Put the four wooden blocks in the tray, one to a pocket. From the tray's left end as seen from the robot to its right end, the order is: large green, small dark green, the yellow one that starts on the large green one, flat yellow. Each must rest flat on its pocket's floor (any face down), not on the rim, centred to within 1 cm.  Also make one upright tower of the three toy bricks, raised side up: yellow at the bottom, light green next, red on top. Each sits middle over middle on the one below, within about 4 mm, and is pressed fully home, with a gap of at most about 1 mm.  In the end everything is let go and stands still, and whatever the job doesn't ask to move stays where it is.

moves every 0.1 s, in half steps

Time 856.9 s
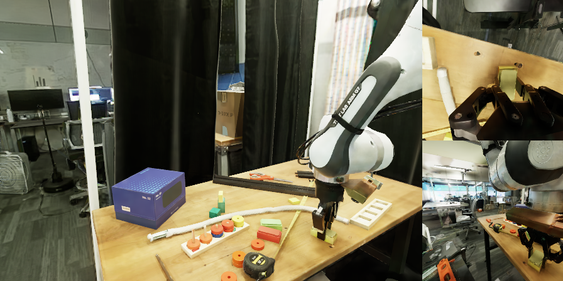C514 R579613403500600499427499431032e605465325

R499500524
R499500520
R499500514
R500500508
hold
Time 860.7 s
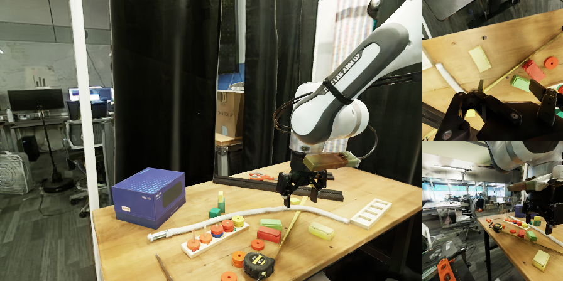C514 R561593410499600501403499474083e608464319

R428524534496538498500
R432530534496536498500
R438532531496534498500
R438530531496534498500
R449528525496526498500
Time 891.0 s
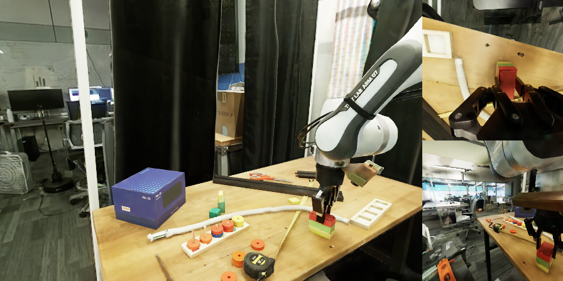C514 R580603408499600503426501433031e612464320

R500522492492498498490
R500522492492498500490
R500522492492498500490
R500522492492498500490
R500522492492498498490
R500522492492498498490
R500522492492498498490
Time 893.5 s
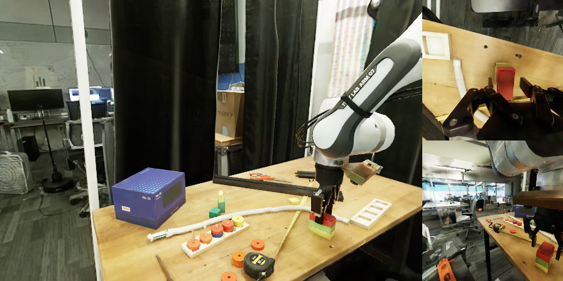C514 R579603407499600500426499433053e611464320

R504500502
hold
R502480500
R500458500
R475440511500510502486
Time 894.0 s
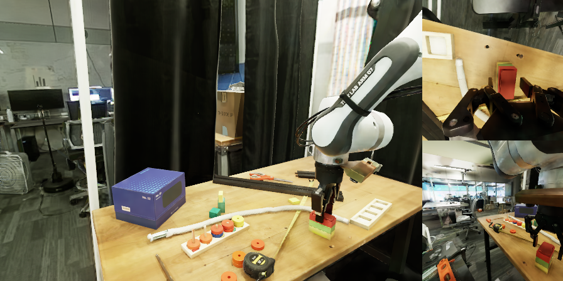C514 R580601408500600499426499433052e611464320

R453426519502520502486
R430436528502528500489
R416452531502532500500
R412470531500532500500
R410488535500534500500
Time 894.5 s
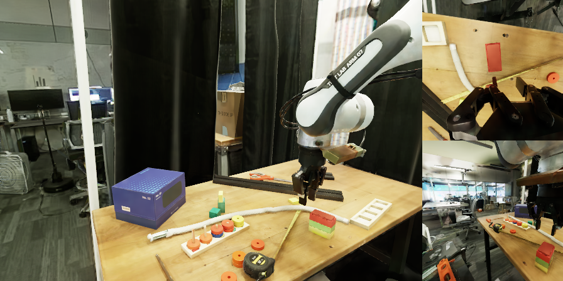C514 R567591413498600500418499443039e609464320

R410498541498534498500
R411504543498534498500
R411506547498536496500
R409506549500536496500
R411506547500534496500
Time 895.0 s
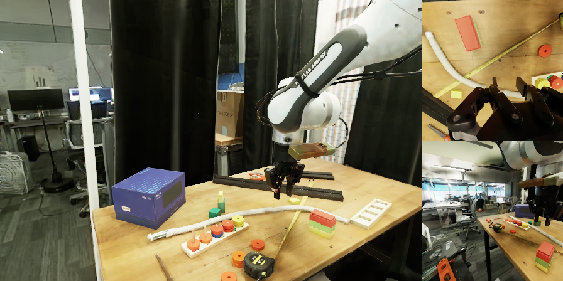C514 R551590420498600500409498459039e599466327

R409504547500534496500
R409504549498536498500
R411504549498536498500
R411504549500536498500
R409504551500536496500
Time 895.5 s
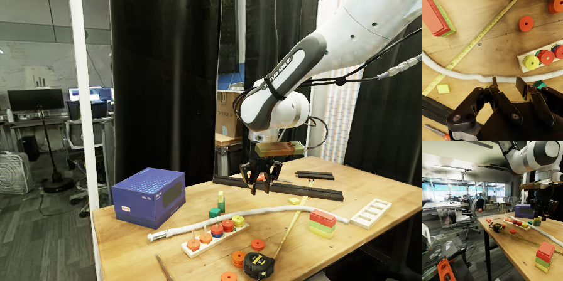C514 R535590428498600499403498476039e588471335

R411504547500534496500
R409502549500534496500
R409502549500534498500
R415502547500534498500
R436502538500528498500
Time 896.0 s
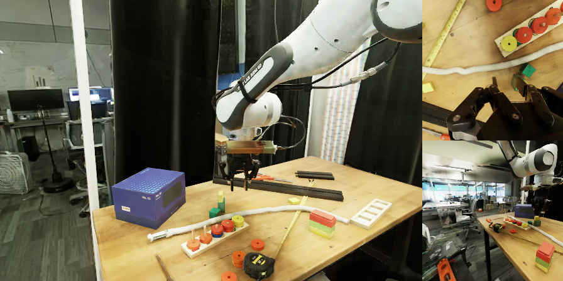C514 R520591435498600499400498493039e578477341

R446502535500524496500
R452502529500522496500
R456500526500522496500
R461498522502520498500
R467498518502518498500
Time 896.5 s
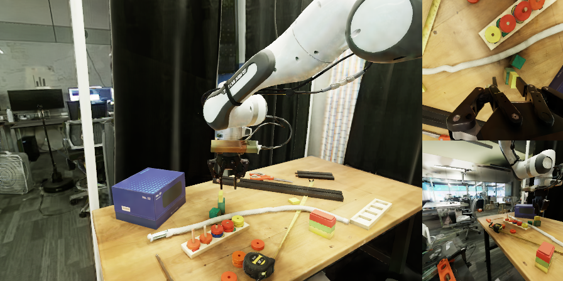C514 R512591440499600499400499502039e572482345

R471498516502516498500
R475498513502514498500
R477498513500514498500
R477498511500514498500
R479498511502512498500
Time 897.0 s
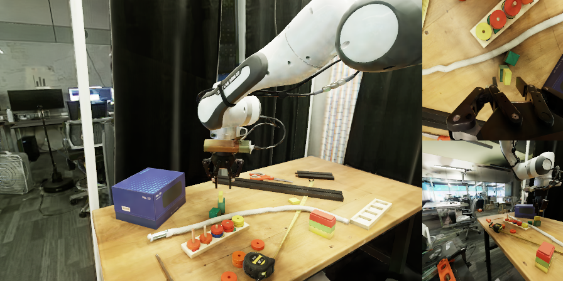C514 R508591442498600498400499506039e570485347

R485498509502512498500
R490498505502510498500
R494496502502508498500
R496496500502508498500
R496496500500508498500
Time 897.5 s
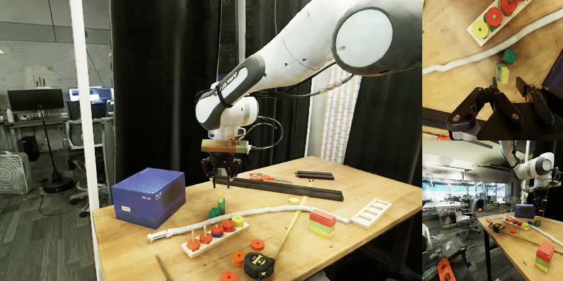C514 R507591443498600499400499508039e569486347

R498496500500508498500
R498496500502506498500
hold
hold
R506500502
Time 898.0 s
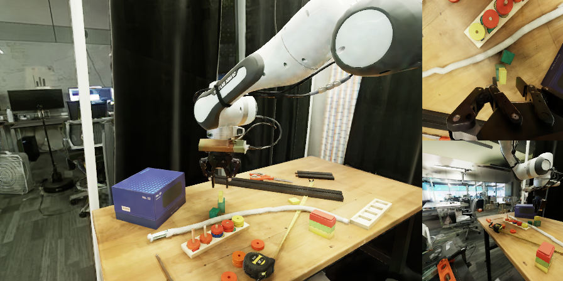C514 R505591442499600499401499511039e569486347

R506500504
R506500502
R504500502
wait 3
R502520500
R502538500
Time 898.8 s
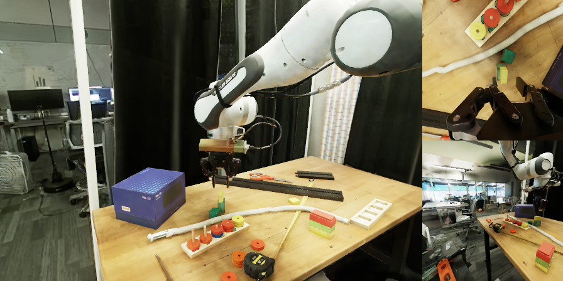C514 R506591442499600499401500511039e568486347

R500548500
R500554500
R498542500
R496530500
R494514498500500504485
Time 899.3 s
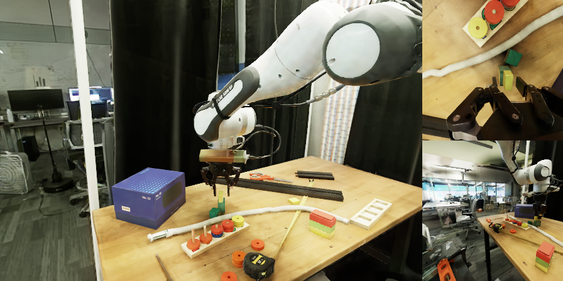C514 R507599443501600499401501511039e566489348

R494506498500500504485
R492500498500500504488
R492500498
R492500498
R492500498
R494500498
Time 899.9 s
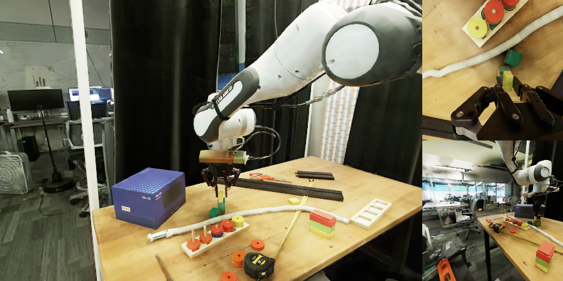C514 R507600443502600499401502511024e566489349

R494500498
hold
hold
hold
R502500498500500502475
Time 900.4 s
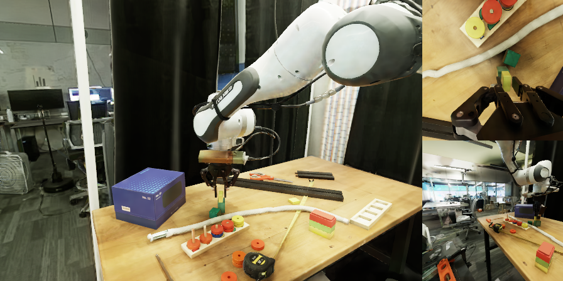C514 R506600443500600499401500511023e566489349

R502500498500500502475
R502498496500500502478
R500498496500498502486
R502498496500498500486
R502498496500498500486
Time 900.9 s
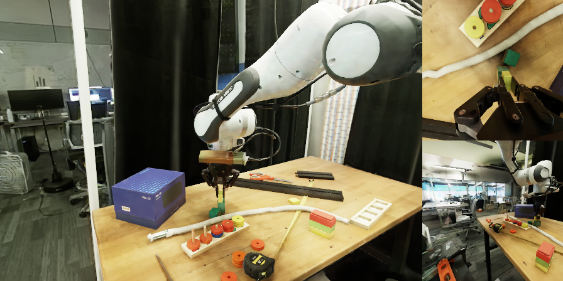C514 R506600443499600500401499512014e566489349

R502498496
R502498496
hold
hold
R500472502
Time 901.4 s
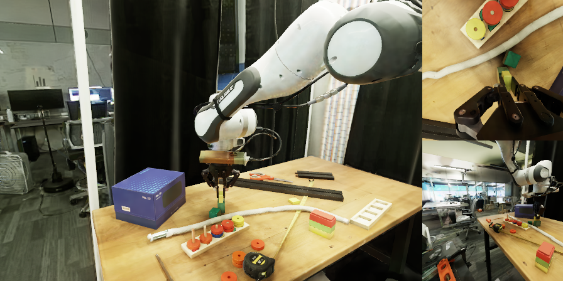C514 R506600442499600499401499511014e567488348

R500448502
R528440500500494500490
R558440497498490498490
R570454494498488496490
R593470491496488494490
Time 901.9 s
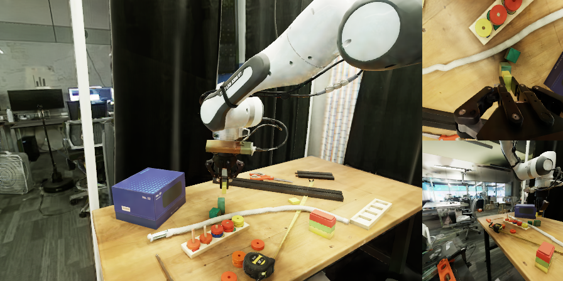C514 R510591443496600500400496507014e572484346

R601482488498486492490
R609488486498484492490
R587490489498488494490
R587490493500486496490
R588492497502486496490
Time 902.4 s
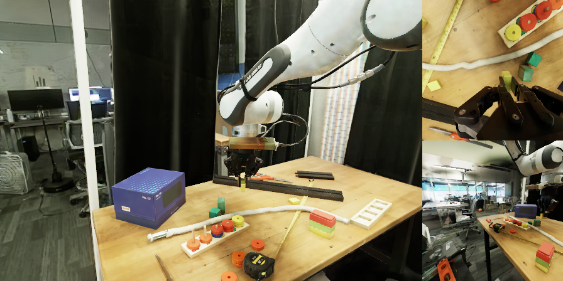C514 R526590441497600498400497499014e579478343

R600494498504484496490
R582494501504488496490
R584494499504488496490
R586492499504486496490
R598494499504484494490
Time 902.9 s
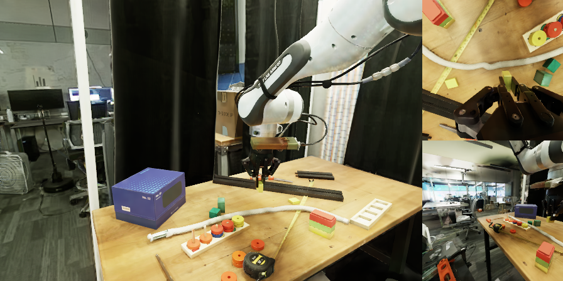C514 R541590440498600498401497490014e586474341

R580492502504488496490
R584492503504488496490
R588492503504486496490
R598492501504484496490
R580492504502488496490
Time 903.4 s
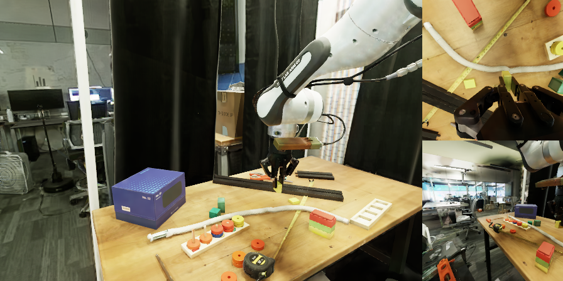C514 R556590438498600498402497482014e592471338

R584490505502488496490
R588490505504486496490
R598490505504484496490
R580490506504488496490
R584490505504488496490
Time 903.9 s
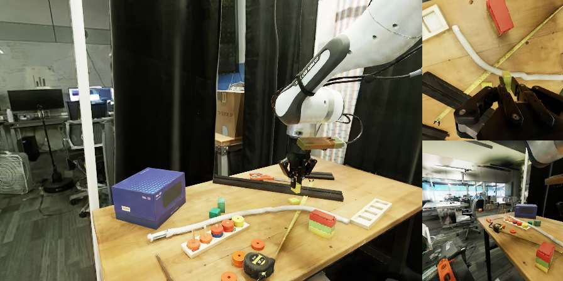C514 R570590437498600498403497474014e597469336

R588490505504486496490
R600490506504484494490
R582490509504488494490
R584488509504488496490
R588488507504486496490
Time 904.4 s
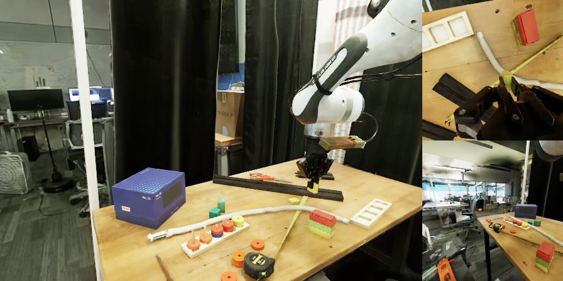C514 R584590436498600498406497466014e602468334

R600490508504484496490
R584490509502488496490
R586490509502488496490
R590488509504488494490
R600488508502486494490
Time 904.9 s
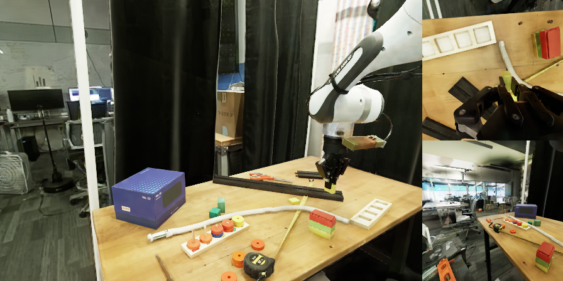C514 R599590435498600498409497458014e605467332

R584488509502488494490
R588490509502488496490
R592490509502486496490
R604492508502484496490
R586490509502488496490
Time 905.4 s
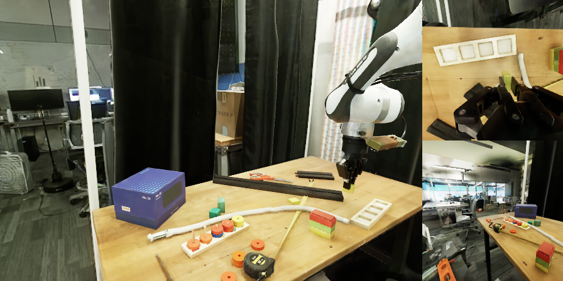C514 R614591435498600498413497450014e608467332

R588496509502490496490
R588500509502488496490
R594504509502486496490
R582504511502490496490
R569516516502492496490
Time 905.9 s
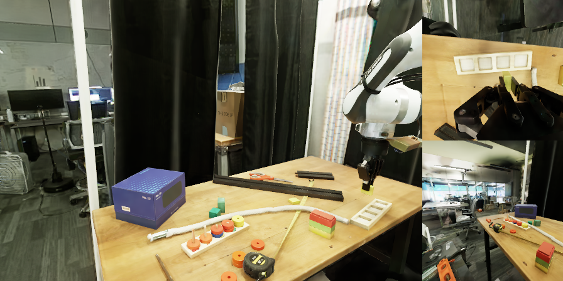C514 R627591433498600498417497444014e611467332

R555524519502492496490
R547530523502494496490
R543530522502494494490
R541526524502496494490
R537522524
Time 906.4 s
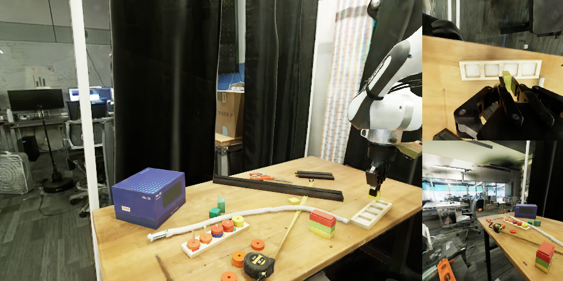C514 R632596432498600498420498439014e610468335

R535518524502498496490
R535514522
R535514522
R535512524502498496490
R529508524
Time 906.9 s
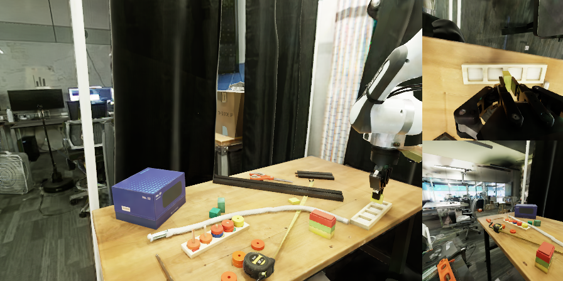C514 R635599432498600498422498438014e610469337

R525504523
R521502523
R521500525
R521500525
R519500523
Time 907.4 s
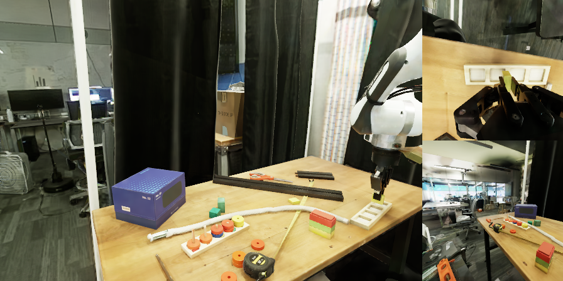C514 R636600433499600499422499438014e610469338

R515498519
R509498515
R504498508
hold
hold
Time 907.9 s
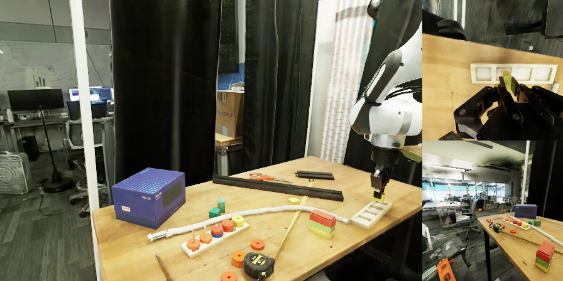C514 R638600436501600500422500438014e609470340

R496498496
R496498494
R496498494
R496498494
R496498494
R496498494
R496498496
R496498496
R496498498
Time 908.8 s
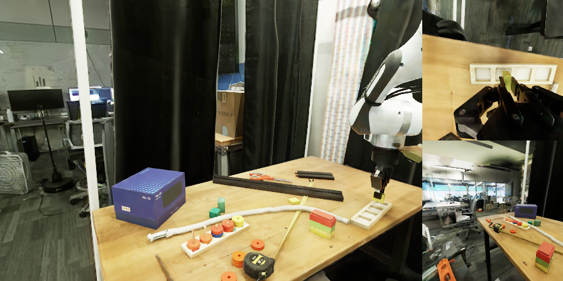C514 R638600435500600499422500438014e609470340

R496498498
R496498498
R496512502
R496524506
R498526506
R500532506
R502536506
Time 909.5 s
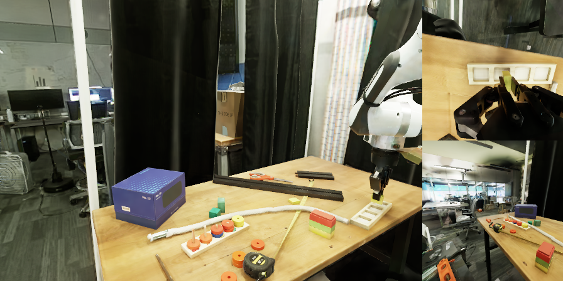C514 R637601435498600499422498438014e608471341

R502534508
R503532512
R503532512
R505534514
R507534512
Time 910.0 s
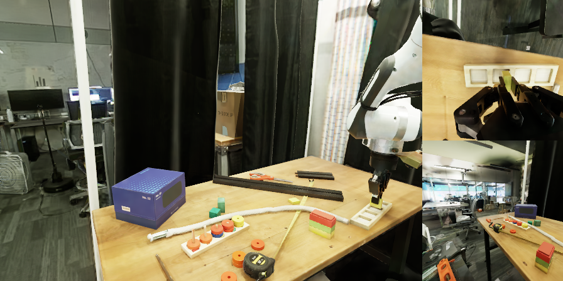C514 R636604435498600498422497438014e608472343

R507534510
R508532508
R508526508
R508522508
R508518508
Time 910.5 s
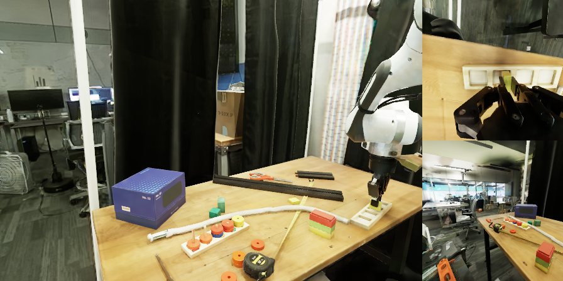C514 R636607435499600498422497438014e607472345

R508516508
R508516506
R506512502
R504506502
hold
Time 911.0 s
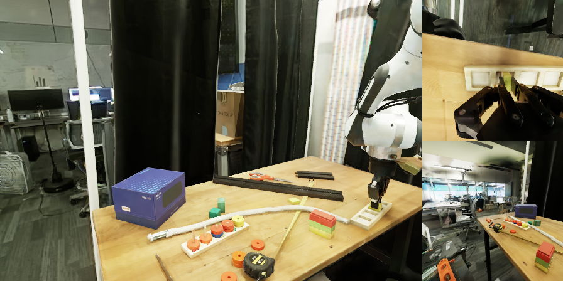C514 R637609436500600499422500438014e607473347

hold
hold
R500500500500500502522
R500500500500500502522
R500500500500500502522
R498498500500500500514
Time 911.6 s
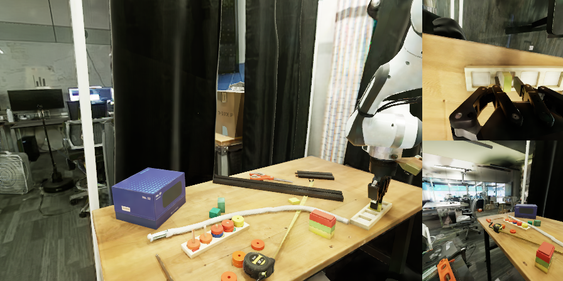C514 R637609436499600499422499438033e607473347

R498498500500500500506
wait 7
R498480500
R498460500
R478432501500506500515
R460408500498512500515
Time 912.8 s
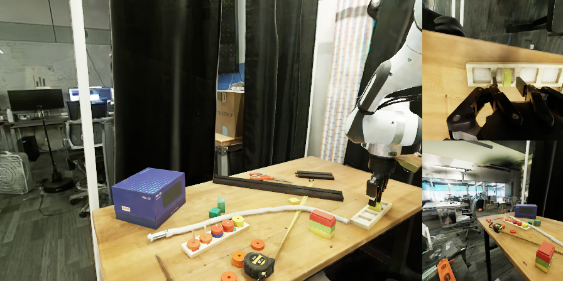C514 R636605437499600501421500438043e607472345

R434412494496518500512
R416426491496520500500
R410446489496520500500
R435468484494516500500
R435482482494516498500
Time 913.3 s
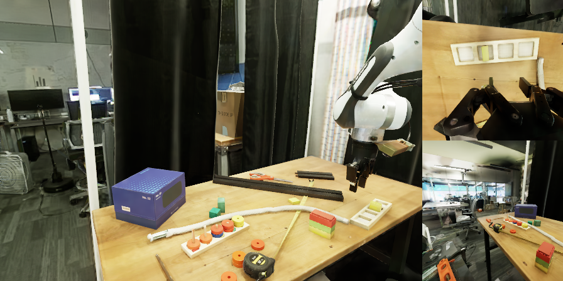C514 R622595439498600502416500445051e607469337

R431488480494518498500
R419490481494518498500
R435490482494514498500
R433490482494514498500
R431490484494516498500
